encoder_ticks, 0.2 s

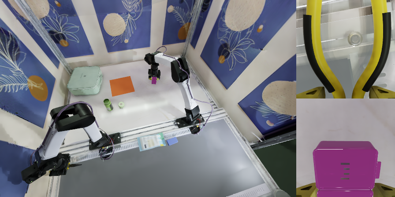R joints 21 132 114 -70 4 41, 429 -151 39, 4 -6 -100, -32 -95 4, 41. L joints 116 83 39 -37 7 36, -92 535 14, 3 21 -98, 99 -16 0, 35. Camera -272 89 813, 55 -14 -83, -25 -97 1
2292,3549,3341,1253,2094,2511,41,3373,2989,2494,1628,2126,2458,35

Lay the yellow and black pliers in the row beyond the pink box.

2349,3505,3320,1253,2100,2543,0,3374,2989,2494,1628,2127,2458,0
